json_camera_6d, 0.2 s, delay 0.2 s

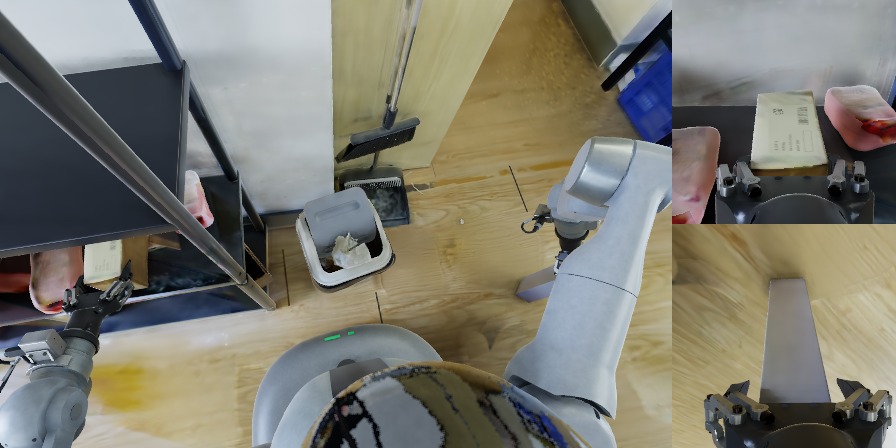R 657 127 1023, 41 62 67, 57 -75 34, 97. L -461 88 742, -16 -62 77, 98 -17 6, 71. Camera 1252, 0 -36 -93
{"right": {"position": [0.657, 0.127, 1.023], "rotation": [-0.711, -0.250, 0.658, 0.574, -0.746, 0.338], "gripper": 0.097}, "left": {"position": [-0.461, 0.088, 0.742], "rotation": [-0.091, -0.767, -0.635, 0.984, -0.169, 0.064], "gripper": 0.071}}

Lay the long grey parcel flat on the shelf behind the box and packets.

{"right": {"position": [0.672, 0.140, 1.023], "rotation": [-0.709, -0.249, 0.660, 0.576, -0.745, 0.338], "gripper": 0.097}, "left": {"position": [-0.460, 0.088, 0.742], "rotation": [-0.085, -0.771, -0.631, 0.985, -0.160, 0.064], "gripper": 0.094}}
